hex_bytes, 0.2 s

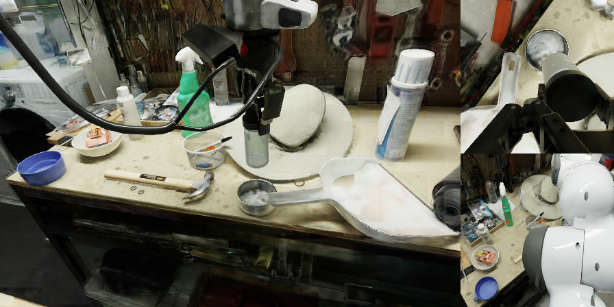R 31 244 455, 0 100 4, -38 -4 92, 50. Camera 441, -4 56 83, 100 8 0

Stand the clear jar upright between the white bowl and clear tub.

7FB7FE7FE7F68037F4E50
